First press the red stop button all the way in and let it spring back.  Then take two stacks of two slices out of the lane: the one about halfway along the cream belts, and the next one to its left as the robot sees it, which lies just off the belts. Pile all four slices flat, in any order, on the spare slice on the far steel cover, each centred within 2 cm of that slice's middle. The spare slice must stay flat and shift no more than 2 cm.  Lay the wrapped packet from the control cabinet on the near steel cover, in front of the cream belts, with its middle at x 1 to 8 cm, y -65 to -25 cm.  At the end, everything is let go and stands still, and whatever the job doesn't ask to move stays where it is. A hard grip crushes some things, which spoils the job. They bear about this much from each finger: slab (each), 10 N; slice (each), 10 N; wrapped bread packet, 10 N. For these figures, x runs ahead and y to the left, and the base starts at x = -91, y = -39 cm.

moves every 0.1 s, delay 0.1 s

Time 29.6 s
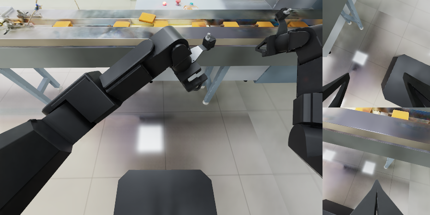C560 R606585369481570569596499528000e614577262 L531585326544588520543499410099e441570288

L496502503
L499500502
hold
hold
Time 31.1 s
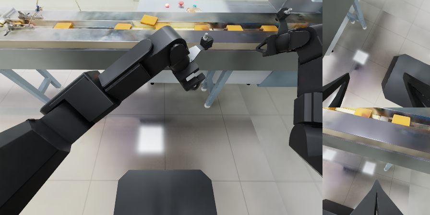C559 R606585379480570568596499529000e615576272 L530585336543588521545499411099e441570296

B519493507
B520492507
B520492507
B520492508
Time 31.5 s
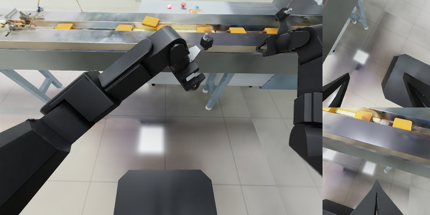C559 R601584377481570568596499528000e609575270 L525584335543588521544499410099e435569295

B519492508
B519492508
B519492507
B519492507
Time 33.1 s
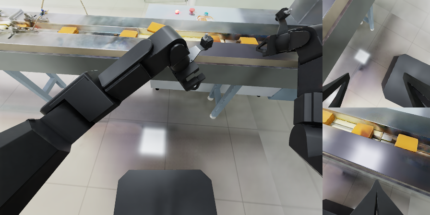C559 R600588375480570568596499528000e609580269 L524589333543588521544499410099e435573293

B519493508
B519493508
B519493507
B519492507
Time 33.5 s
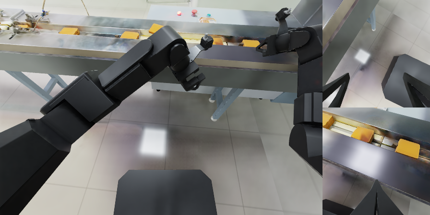C560 R602582375480570568596499529000e611574268 L526583332543588521545499411099e437567292

B520492507
B520492507
B520492508
B519492508
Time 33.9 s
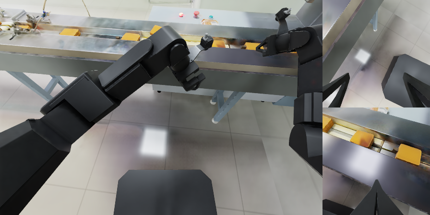C560 R602589374481570568596499527000e609580267 L526589333543588520543499410099e436574295

B519492508
B519492507
B519492507
B519492507
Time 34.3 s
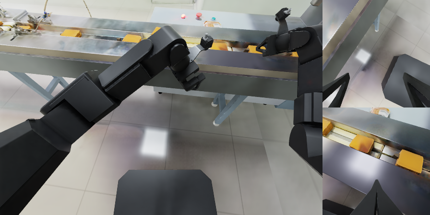C560 R602588372481570568596499527000e610579265 L526589331543588520543499410099e436573292

B519492507
B519492507
B519492508
B519492508
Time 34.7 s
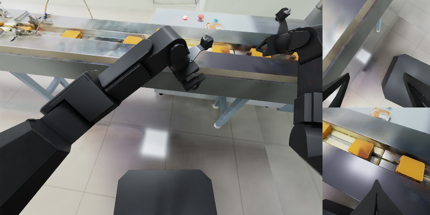C560 R602588372481570568596499527000e609579265 L525588330543588520544499410099e435573292

B519492508
B519493507
B519493507
B519492507
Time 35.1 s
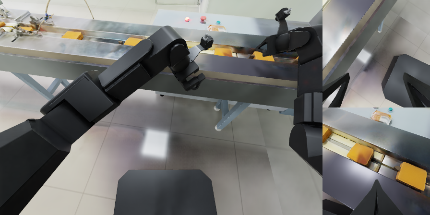C559 R605584375481570568596499527000e612575268 L528584334543588520543499410099e439569295

B519492507
B519492507
B519492507
B519492508
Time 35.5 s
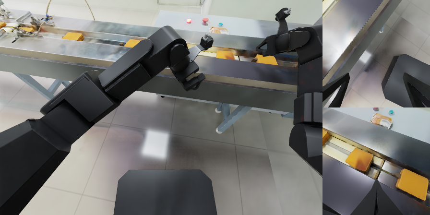C559 R599588374480570568596499528000e608579267 L523588331543588521544499410099e434573292

B519492508
B519492508
B520492507
B519492507
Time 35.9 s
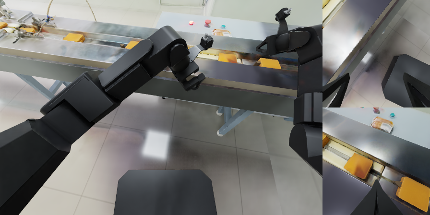C560 R603588375481570568596499528000e611579268 L527588332543588520544499410099e438573293

B519492507
B519492507
B519492507
B519492507
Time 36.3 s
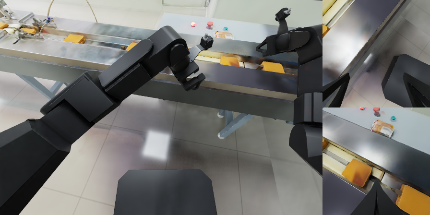C560 R602588380480570568596499528000e611579274 L526588338543588521545499410099e437573298

B519492507
B519492508
B519492508
B519492508
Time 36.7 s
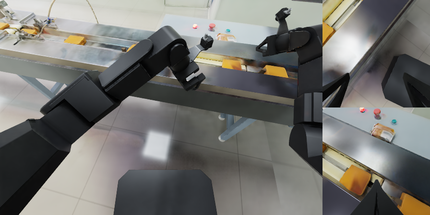C560 R602588374481570568596499527000e610579267 L525588332543588520543499410099e436573294

B519492507
B519492507
B519492507
B519492507
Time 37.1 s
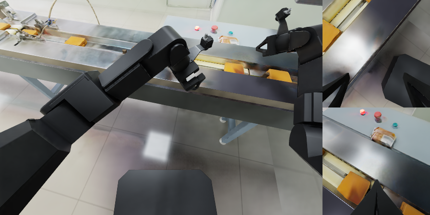C560 R599592377481570568596499528000e607583270 L522593335543588520544499410099e433577296

B519492507
B519492507
B519492508
B519492508
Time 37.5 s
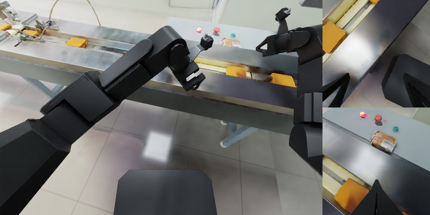C559 R602586372483570569597499526000e607577264 L524587331543588519542499409099e434571295

B519492508
B519492507
B519492507
B519492507
